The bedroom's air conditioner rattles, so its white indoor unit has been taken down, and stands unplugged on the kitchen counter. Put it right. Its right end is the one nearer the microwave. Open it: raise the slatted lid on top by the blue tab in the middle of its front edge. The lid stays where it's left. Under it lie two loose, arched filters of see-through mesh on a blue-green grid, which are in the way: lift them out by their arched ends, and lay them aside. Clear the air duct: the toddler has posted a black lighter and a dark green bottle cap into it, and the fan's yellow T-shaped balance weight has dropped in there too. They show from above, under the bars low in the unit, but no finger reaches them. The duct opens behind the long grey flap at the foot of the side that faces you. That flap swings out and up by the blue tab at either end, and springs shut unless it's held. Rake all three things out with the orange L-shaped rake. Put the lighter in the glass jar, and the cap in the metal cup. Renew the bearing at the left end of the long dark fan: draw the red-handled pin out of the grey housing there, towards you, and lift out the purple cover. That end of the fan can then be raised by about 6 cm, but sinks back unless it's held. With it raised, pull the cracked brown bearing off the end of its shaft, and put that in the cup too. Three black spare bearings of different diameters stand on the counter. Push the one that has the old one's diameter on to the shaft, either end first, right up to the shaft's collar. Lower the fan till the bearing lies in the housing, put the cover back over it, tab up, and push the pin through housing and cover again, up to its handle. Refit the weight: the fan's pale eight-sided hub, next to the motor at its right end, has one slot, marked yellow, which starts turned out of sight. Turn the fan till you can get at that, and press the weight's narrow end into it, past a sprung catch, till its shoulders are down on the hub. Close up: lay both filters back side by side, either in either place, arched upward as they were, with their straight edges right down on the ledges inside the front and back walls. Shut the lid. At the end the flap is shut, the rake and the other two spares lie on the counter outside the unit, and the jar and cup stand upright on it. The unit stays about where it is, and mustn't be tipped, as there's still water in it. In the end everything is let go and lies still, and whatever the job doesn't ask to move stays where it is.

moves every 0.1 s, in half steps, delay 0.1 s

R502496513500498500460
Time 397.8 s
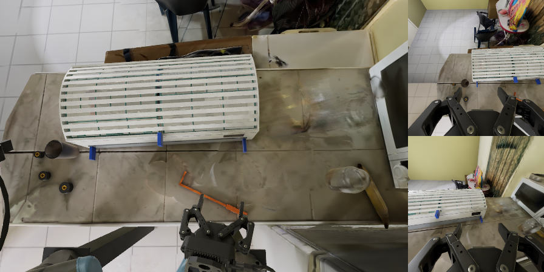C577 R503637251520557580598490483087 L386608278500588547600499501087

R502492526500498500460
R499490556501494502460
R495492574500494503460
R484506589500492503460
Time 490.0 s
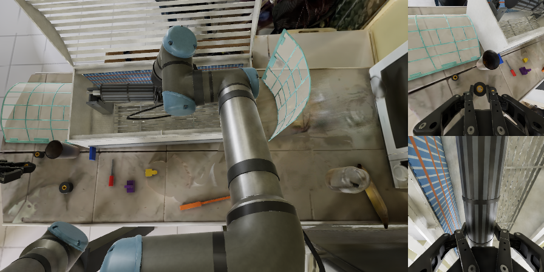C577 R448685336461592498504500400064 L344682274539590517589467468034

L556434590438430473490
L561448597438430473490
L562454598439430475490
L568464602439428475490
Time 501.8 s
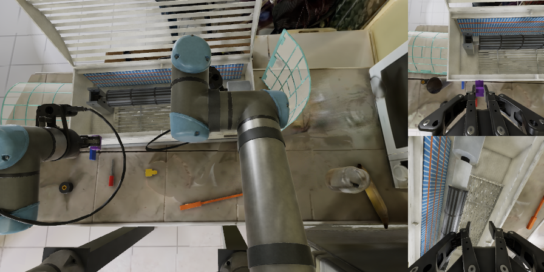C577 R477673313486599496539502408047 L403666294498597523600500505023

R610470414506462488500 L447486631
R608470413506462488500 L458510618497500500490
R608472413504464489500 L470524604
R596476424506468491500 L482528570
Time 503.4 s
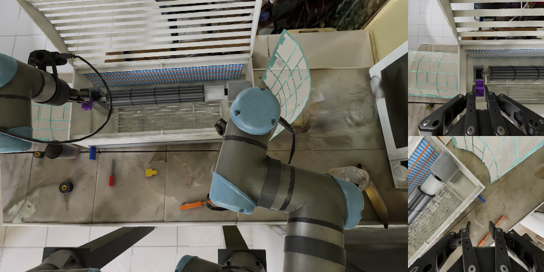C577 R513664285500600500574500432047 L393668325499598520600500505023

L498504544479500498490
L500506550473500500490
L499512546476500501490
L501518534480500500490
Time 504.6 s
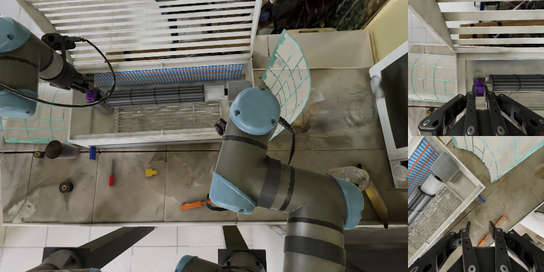C577 R513664285500600500574500432047 L392674335499599510600500505023

L500510493526500501490
L499512496516500501490
L499516498507500500490
L502516499
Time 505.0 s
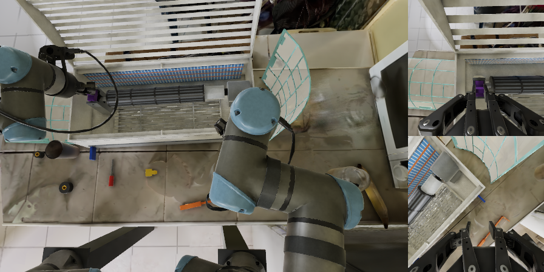C577 R513664285500600500574500432047 L392676334499597525600500504023

L500510500
L500504500
L500500500498500501523
L500500500500500500523
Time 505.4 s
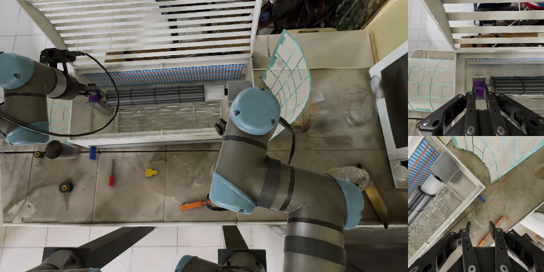C577 R513664285500600500574500432047 L392677334499596526600500505023

L500500500500500500522
L503502500500500500516
L500500500
hold
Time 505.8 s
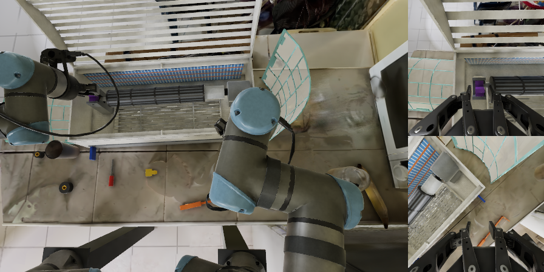C577 R513664285500600500574500432047 L392678334499597526600500505045

hold
hold
L500484500
L500470500
L503444480500500500505
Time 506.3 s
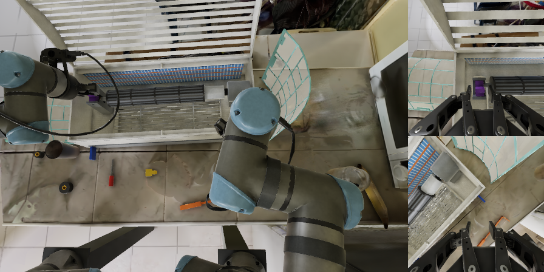C577 R513664285500600500574500432047 L392677334499597526600500505045

L506432461497500500505
L513450413496500501505
L518480383493500500500
L520514359493500500500
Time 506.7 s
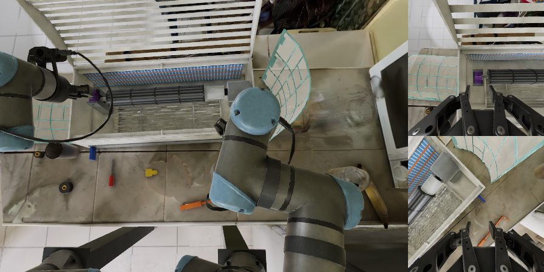C577 R513664285500600500574500432047 L394667324499597524600500505050

L520526359492500499500
L520544359490500500500
L520546361492500499500
L520556366493500500500
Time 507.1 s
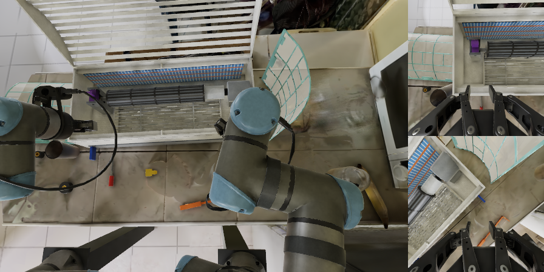C577 R513664285500600500574500432047 L397673298499598518600500505050

L519558367493500500500
L519568371491500502500
L517572375490500500500
L516578397492500499500
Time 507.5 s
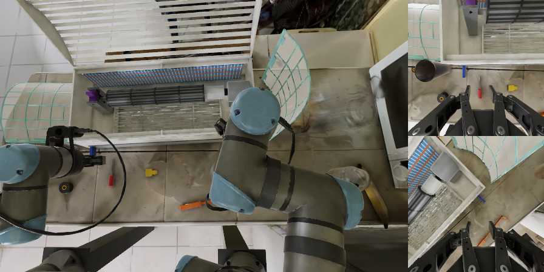C577 R513664285500600500574500432047 L400682277499599514600500505050

L513578416494500499500
L508562450
L505544469497500500500
L502520489
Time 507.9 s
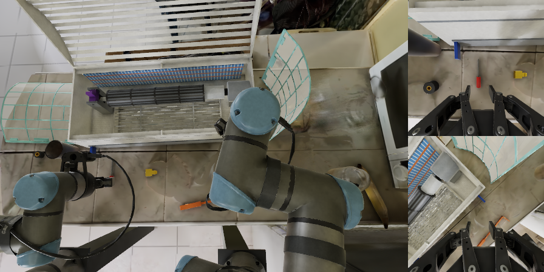C577 R513664285500600500574500432047 L403697260499600510600500505050

L501508494
hold
hold
L500516500
L498530501
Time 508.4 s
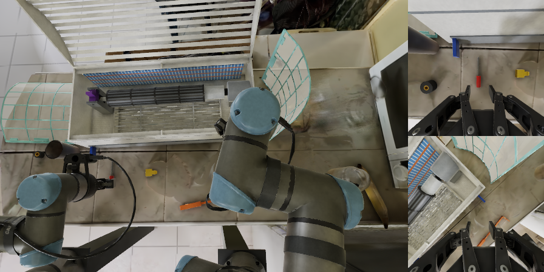C577 R513664285500600500574500432047 L403699260500600509600500505050

L498548501
L498554504
L500550503
L500540503
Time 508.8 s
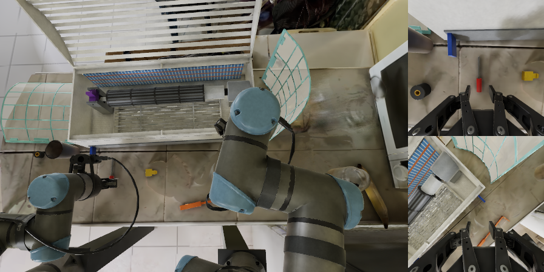C577 R513664285500600500574500432047 L403707260500600509600500505050

L498520501
L500508500
L500500500500502500460
L500500500500502500460
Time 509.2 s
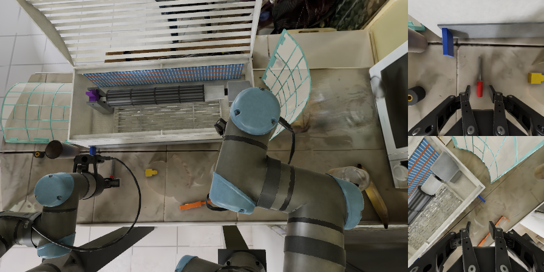C577 R513664285500600500574500432047 L403710260500600509600500505050

L500500500500502500460
L500500500500500500466
L500500500500500500482
L500500500500500500485
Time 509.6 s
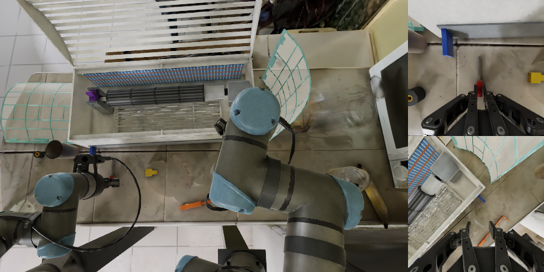C577 R513664285500600500574500432047 L403710260500600509600500504015

L500500500500500500485
L500488500500500500485
L500474500
L500434503
L499406506498500501490
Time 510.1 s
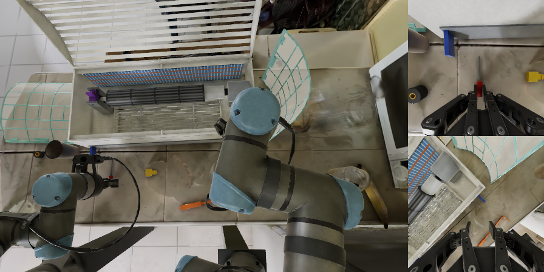C577 R513664285500600500574500432047 L403707260500600508600500504015

L496376515496500501490
L495368524
R488506497500504497500 L490370547494500499490
R475512493502506493500 L487378564
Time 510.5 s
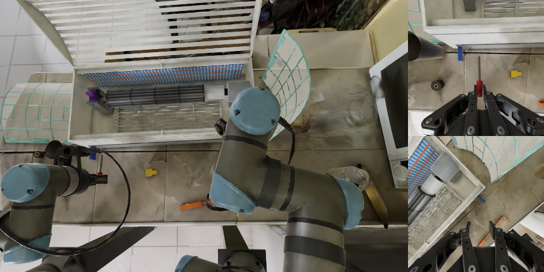C577 R513664285500600500573500432047 L402686263499600506600500504015

R441528487507516485500 L480408597494498499490
R415538483510522480500 L477430614494498499490
R386550477511530474500 L473474629493500500490
R378554476511532472500 L473494632494500499490
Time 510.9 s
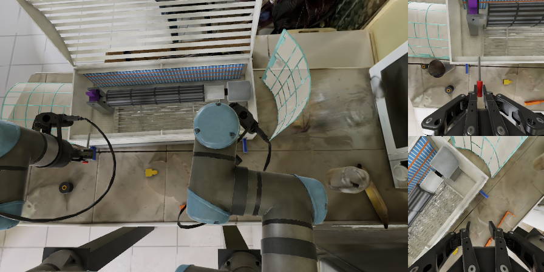C577 R501669283509599504566497425047 L399670281500600502600500505015

R371558473511534472500 L474520613
R371558473513534471500 L478524598496500501490
R371558473513534471500 L488536558
R371556476513534471500 L493540535
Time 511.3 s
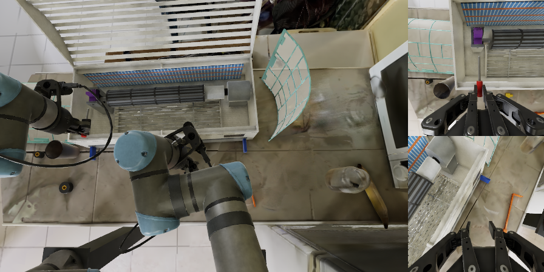C577 R481678279526596507550493413047 L395672299500600500600500505015

R372556475514534472500 L498538511
R372556475514534472500 L498534507
R374556474513534471500 L498520504
R372556475513534471500 L498510501
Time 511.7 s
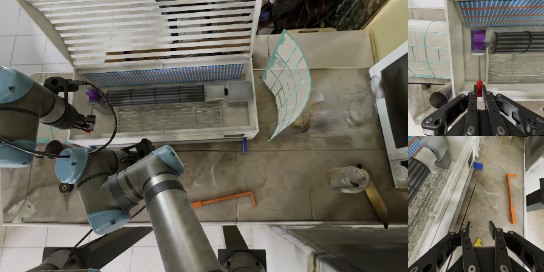C577 R454689273547588507526494403047 L394679303500600499600500504015

R385550475513532473500
R397546479511528477500
R432532485507518485500
R454522492504512489500
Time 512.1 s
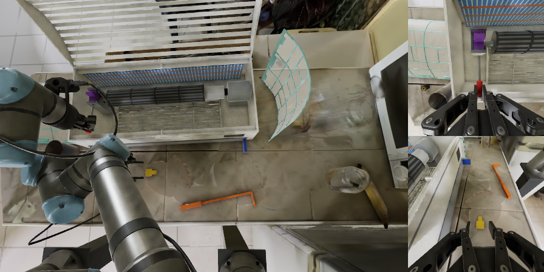C577 R434697269562579503506499400047 L394679303500600499600500504015

R482510496502506496500
R492506499
hold
hold
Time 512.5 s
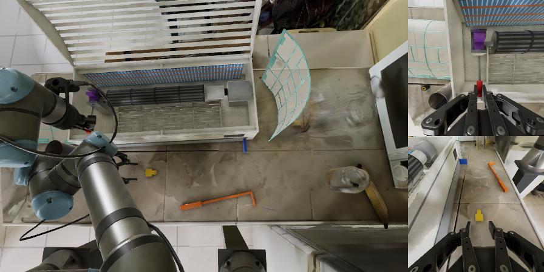C577 R430699269564577502502500400047 L394680304500600499600501504015

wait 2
R509512498499498498500
R517522500
R529536499
R534544499
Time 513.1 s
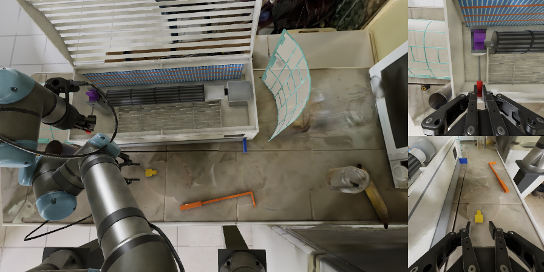C577 R431702268564577502503500400047 L394680303500600499600501504015

R532540499
R526532501
R514516502
R507508502
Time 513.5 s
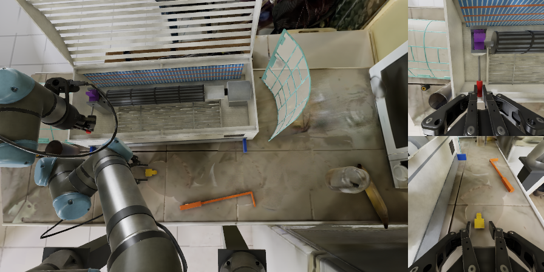C577 R436708268564577502503500400047 L394680303499600499600501504015

R501500502500498500460
R500500500500498500460
R500500500500498500460
R500500500500500500468
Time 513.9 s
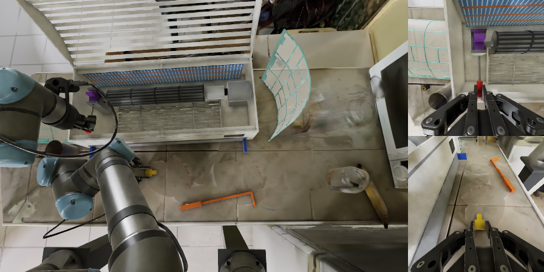C577 R437709268564577502504500400028 L394680303499600499600501504015

R500500500500500500475
R500500500500500500475
R500500500500500500475 L500504500504500499490
L500510503507500500490
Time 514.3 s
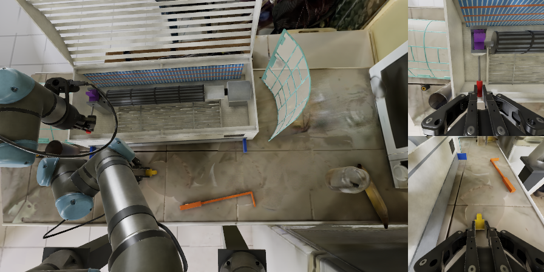C577 R437709268564576502504500400025 L394680304499600499600501504015

L500512503510500500490
L501510504512500499490
L501508504513500501490
L500508507514500499490
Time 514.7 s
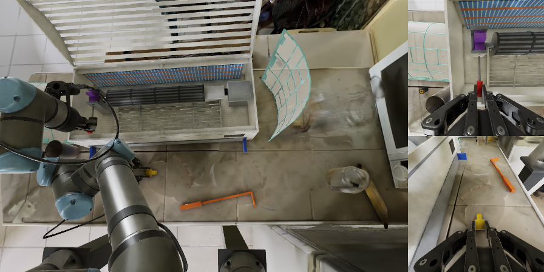C577 R437709268564576502504500400025 L394682304500600505600500504015

L500508507513500501490
L500508507513500501490
L501504512510500500490
L501502514508500501490
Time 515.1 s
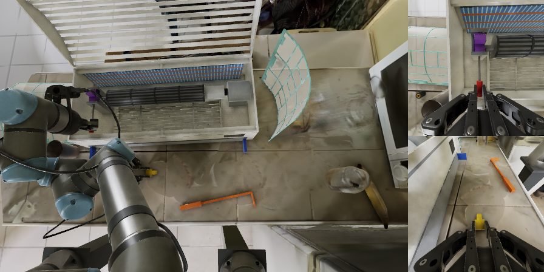C577 R437709268564576502504500400025 L394684305499599513600500504015

L501500514
L501502512
L500500507
L501498504
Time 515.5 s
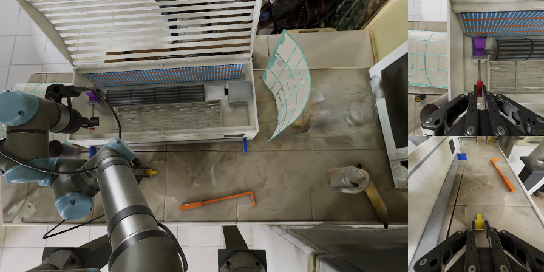C577 R437709268564576502504500400025 L393684308499599516600500504015

hold
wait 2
L502500509
L502500516
L501500524
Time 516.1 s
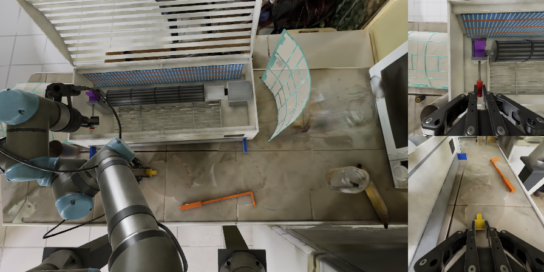C577 R437709268564576502504500400025 L393684309499599516600500504015

L500498527
L499500528
L500500527
L500500527
